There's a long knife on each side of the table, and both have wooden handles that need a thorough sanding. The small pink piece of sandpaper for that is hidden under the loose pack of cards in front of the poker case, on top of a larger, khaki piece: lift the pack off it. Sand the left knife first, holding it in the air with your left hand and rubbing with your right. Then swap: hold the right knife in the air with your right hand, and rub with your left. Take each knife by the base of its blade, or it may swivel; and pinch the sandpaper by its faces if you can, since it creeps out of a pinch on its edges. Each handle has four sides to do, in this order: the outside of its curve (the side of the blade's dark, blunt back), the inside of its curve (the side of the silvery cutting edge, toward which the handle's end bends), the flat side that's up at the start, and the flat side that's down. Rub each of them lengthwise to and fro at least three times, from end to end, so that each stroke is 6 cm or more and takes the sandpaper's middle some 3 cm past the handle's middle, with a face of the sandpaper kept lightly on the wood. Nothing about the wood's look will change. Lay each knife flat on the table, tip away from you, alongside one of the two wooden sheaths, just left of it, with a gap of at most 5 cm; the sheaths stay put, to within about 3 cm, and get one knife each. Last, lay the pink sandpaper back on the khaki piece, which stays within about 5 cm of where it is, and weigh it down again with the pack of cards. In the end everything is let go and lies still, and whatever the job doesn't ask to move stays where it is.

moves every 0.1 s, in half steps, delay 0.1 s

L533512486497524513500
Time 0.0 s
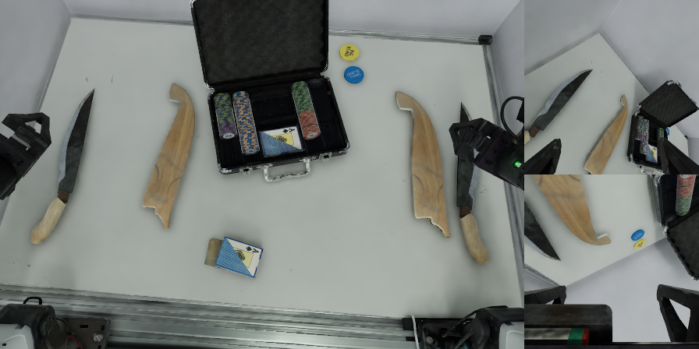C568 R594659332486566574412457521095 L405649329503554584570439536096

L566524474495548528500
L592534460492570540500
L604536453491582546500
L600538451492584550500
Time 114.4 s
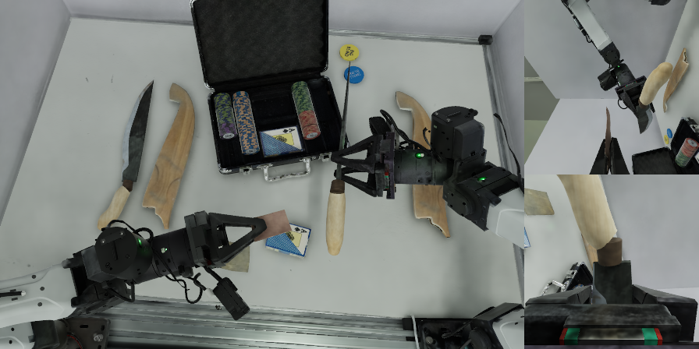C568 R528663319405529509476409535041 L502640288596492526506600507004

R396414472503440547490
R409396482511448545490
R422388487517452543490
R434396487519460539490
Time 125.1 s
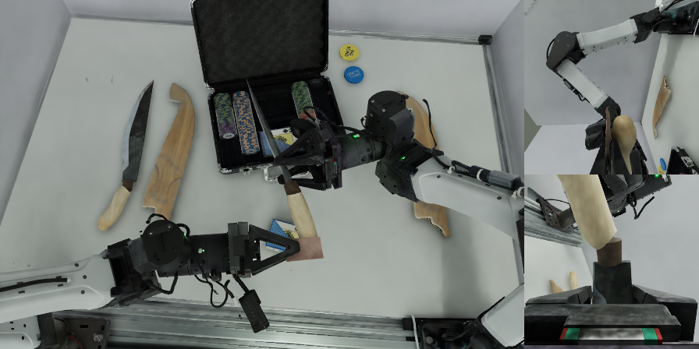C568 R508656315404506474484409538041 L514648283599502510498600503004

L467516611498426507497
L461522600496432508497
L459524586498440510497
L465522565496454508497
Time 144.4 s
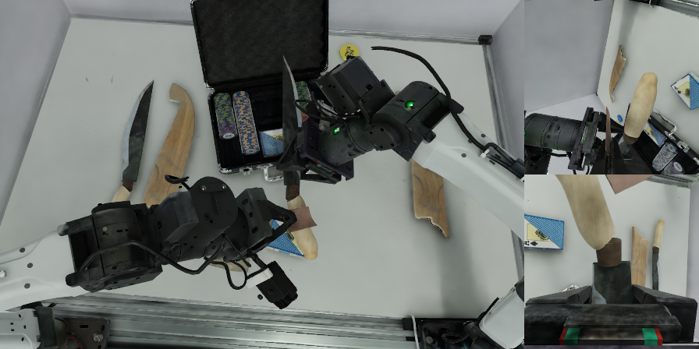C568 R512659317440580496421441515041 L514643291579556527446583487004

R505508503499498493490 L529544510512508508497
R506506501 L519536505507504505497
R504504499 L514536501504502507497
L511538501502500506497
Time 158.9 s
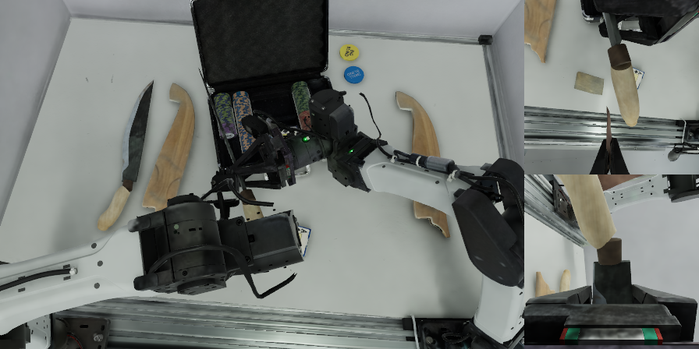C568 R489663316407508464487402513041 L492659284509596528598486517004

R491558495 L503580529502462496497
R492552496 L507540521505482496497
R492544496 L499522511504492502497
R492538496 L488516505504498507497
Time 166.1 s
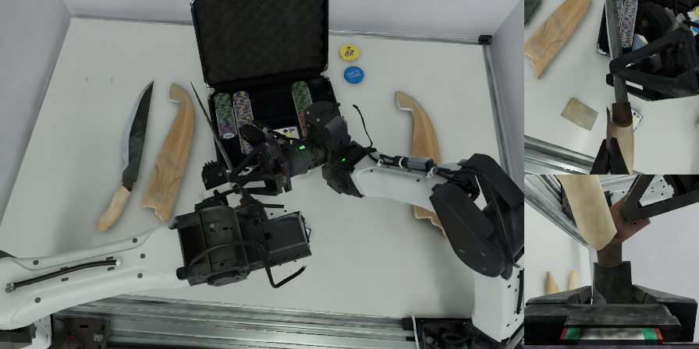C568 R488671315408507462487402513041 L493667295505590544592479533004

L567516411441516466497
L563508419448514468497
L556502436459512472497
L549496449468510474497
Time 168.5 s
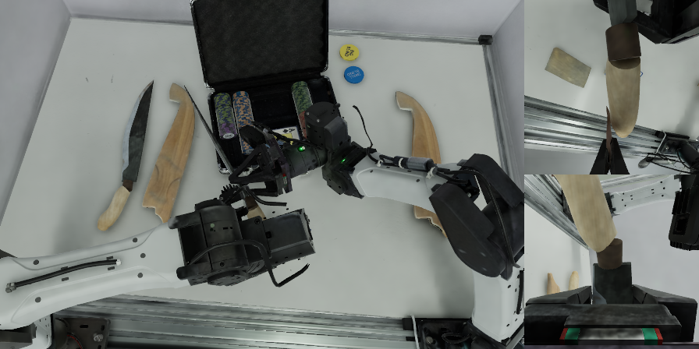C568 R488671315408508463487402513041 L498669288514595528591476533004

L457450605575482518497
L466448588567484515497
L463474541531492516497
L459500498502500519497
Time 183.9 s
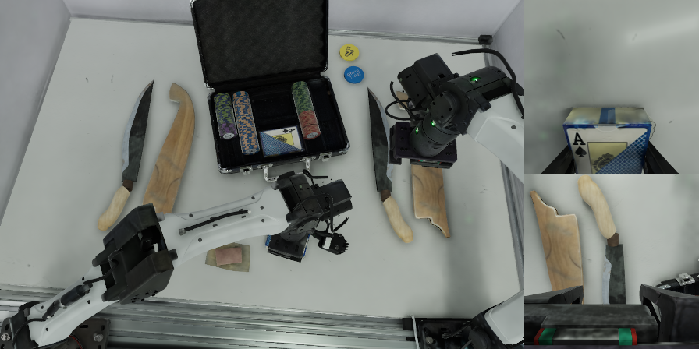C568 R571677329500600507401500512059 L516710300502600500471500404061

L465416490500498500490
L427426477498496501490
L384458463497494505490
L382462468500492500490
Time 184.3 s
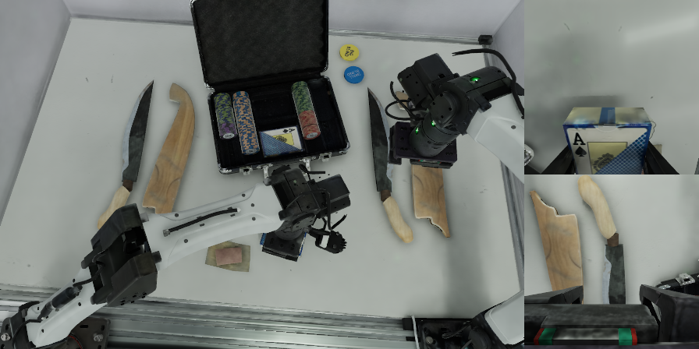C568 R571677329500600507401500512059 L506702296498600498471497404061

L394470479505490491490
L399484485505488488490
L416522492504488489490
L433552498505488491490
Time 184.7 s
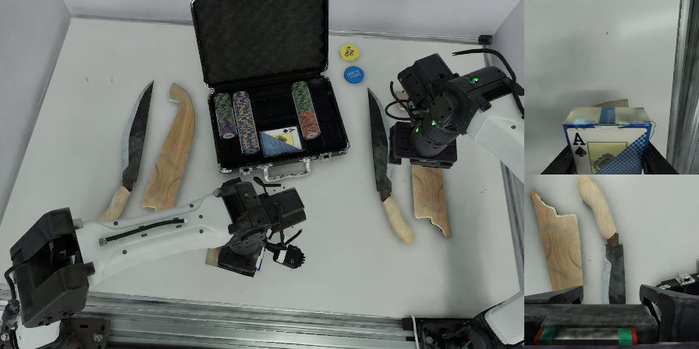C568 R571677329500600507401500512059 L488699290498600497473497404061

L470558507505492491490
L492552509504492492490
L513530515504494489490
L517524517504494492490
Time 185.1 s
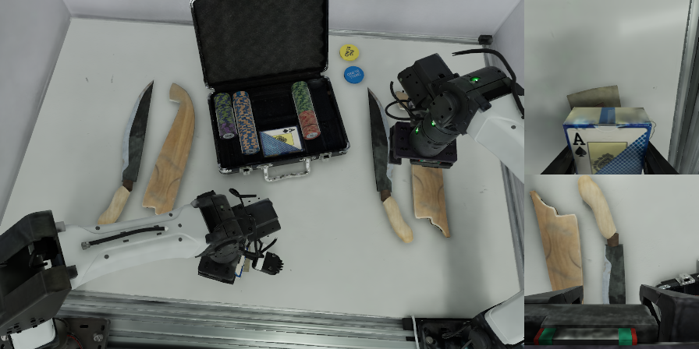C568 R571677329500600507401500512059 L484705289501600499474499404061

L505524512500494497490
L495524509500494500490
L492524506498494501490
L491522508498494504490
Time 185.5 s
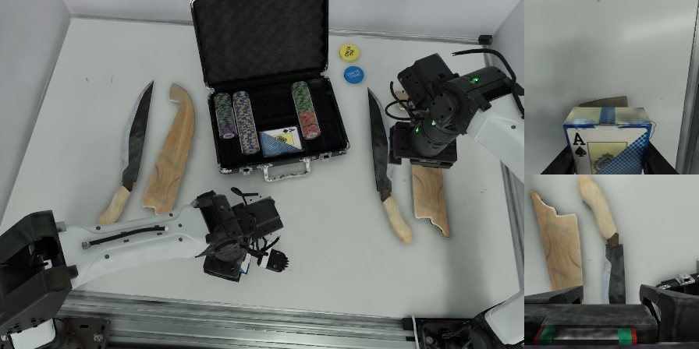C568 R571677329500600507401500512059 L486706290504600500474501404061

L487522506498494504490
L487522506498494504490
L488520505498494504490
L491516502
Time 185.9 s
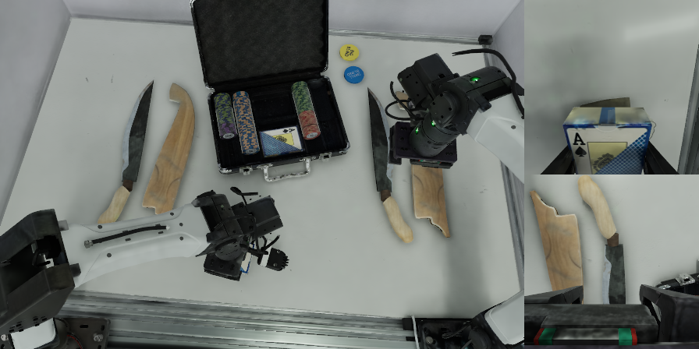C568 R571677329500600507401500512059 L485707291503600500475501403061

L494510499
L497504500
hold
hold
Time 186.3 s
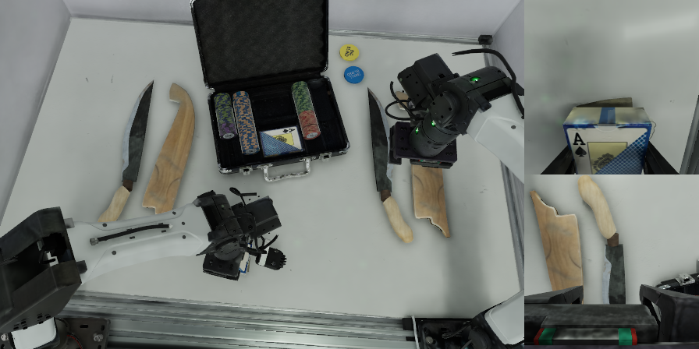C568 R571677329500600507401500512059 L485709291502600499477500403061

hold
L500496500500500500520
L500496500500500500520
L500496500500500500516
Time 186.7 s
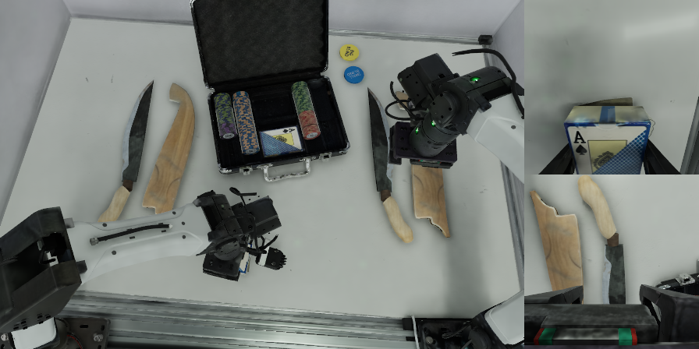C568 R571677329500600507401500512059 L485709291502600499477500403079

hold
L500452500
L500408500
L474376503
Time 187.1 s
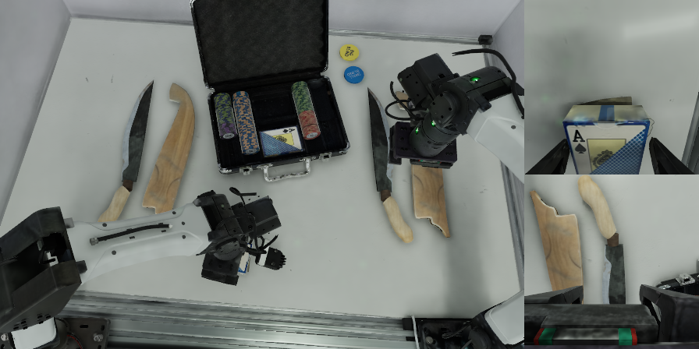C568 R571677329500600507401500512059 L484707291500600499477499403079

L450358508
L403374508
L377398508
L360426507498506504500
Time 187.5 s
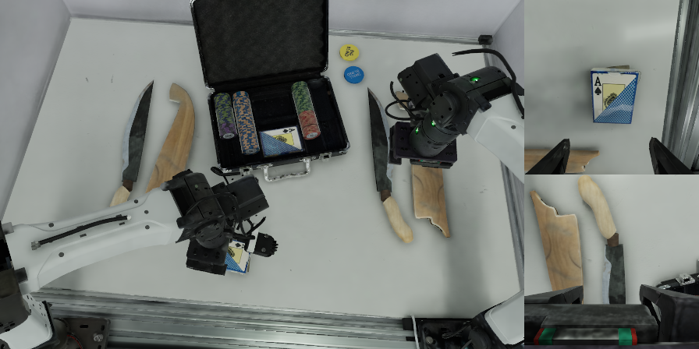C568 R571677329500600507401500512059 L476687294505600502481502402079

L352446500496510508500
L356450502498512507500
L361448501497514505500
L402464495498514504500
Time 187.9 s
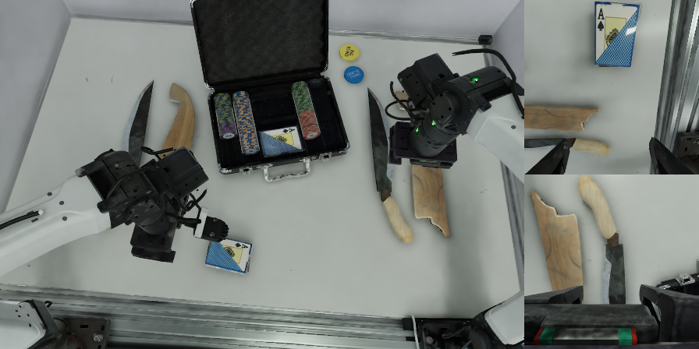C568 R571677329500600507401500512059 L454679297504600502484502401079

L444482489497516505500
L480500483494518505500
L492506484494514505500
L494506487494512505500
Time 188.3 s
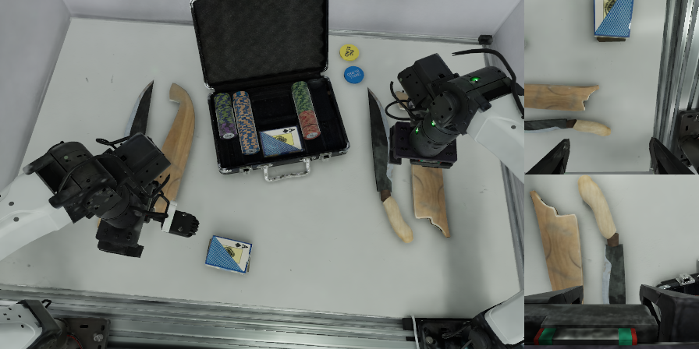C568 R571677329500600507401500512059 L448676298504600502481503402079

L494506487495510504500
L495506488495508504500
L500506490497504503500
L502502493
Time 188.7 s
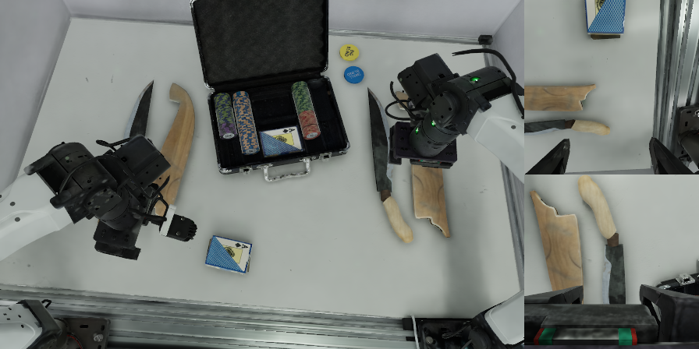C568 R571677329500600507401500512059 L447676297502600501478501403079

hold
hold
hold
hold
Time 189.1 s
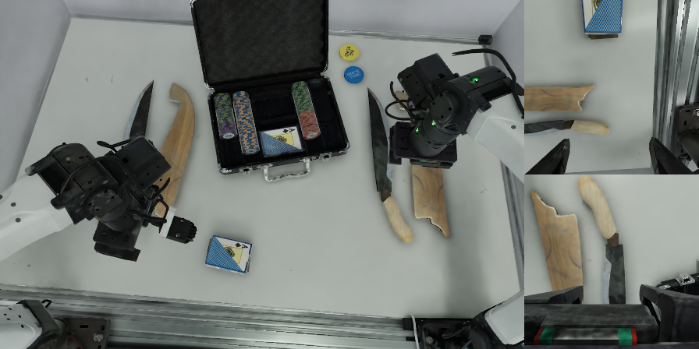C568 R571677329500600507401500512059 L447676296502600501477501403079

hold
hold
hold
hold
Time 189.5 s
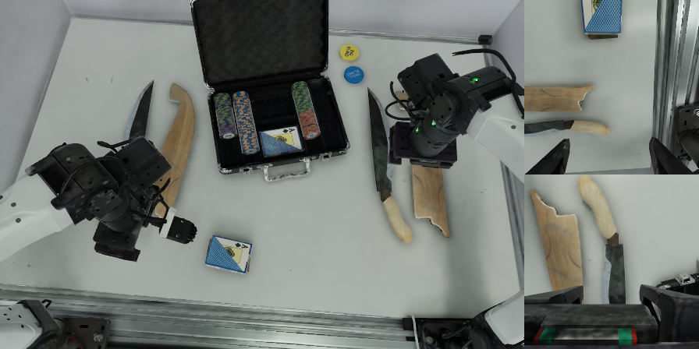C568 R571677329500600507401500512059 L447676296502600500477501403079

hold
hold
hold
hold
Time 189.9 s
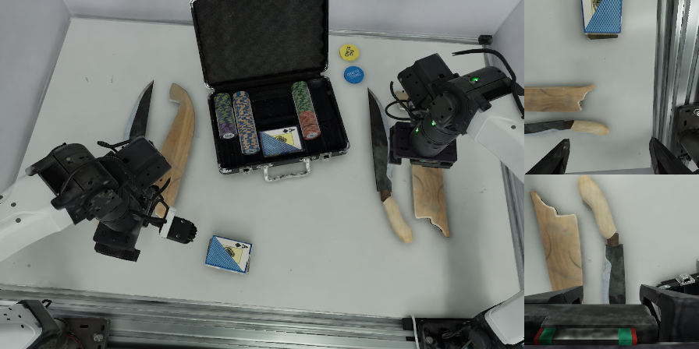C568 R571677329500600507401500512059 L447676296502600500477501403079

hold
hold
hold
hold
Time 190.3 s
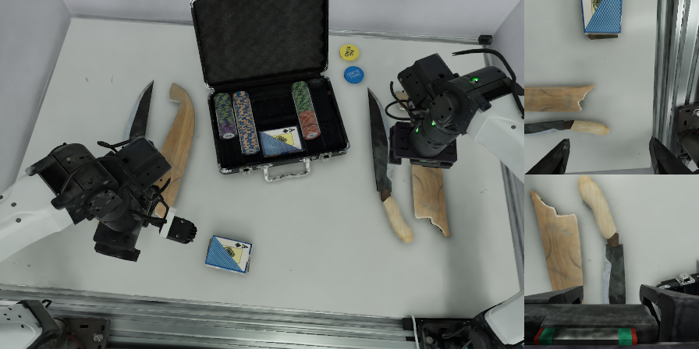C568 R571677329500600507401500512059 L447676296502600500477501403079

done
